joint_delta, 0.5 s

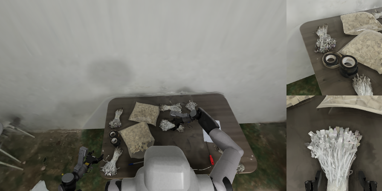R joints 55 44 -68 -67 24 19 58, 513 -155 26, 14 56 -82, 97 -24 0, 70. L joints 45 17 -57 -120 -13 26 -68, 263 420 125, 75 -31 -58, -38 -92 0, 70. Camera -91 80 1185, 63 0 -78, -3 -100 -3

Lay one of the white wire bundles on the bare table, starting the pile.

R492492496513497488494500
